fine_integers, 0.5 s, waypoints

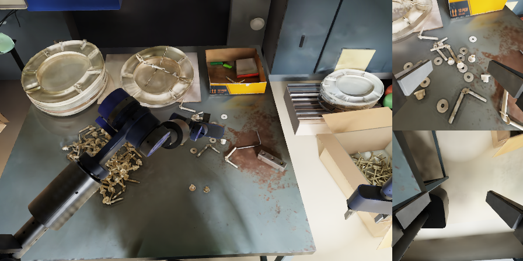R 420 -464 117, 1 1 -100, 1 -100 -1, 90. L 761 89 97, 70 -6 -71, -9 -100 -1, 89. Camera -71 23 1086, 63 9 -77, 13 -99 0
41977,-46416,11743,-31340,-92,-81,8974,76085,8893,9680,28799,-1390,11790,8871

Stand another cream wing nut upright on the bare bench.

41963,-46406,11744,-31343,-72,-87,8974,77630,8863,7652,28700,1349,11876,3973
